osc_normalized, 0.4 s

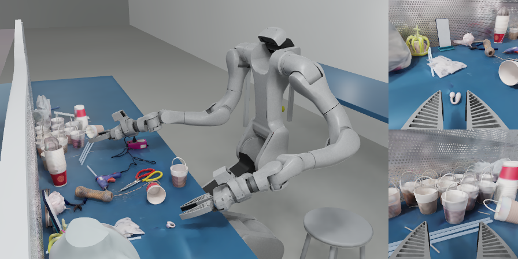R 411 -512 66, 70 -63 -35, -67 -74 0, 89. L 283 319 62, 82 -39 -42, -43 -90 -1, 43. Base. Camera 773 1458 818, -39 -85 -34, -91 42 0

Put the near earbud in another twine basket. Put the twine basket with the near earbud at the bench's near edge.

[0.064, -0.053, -0.061, 0.000, 0.000, 0.000, -0.50, 0.000, 0.000, 0.000, 0.000, 0.000, 0.000, 0.26, 0.000, 0.000, 0.000]
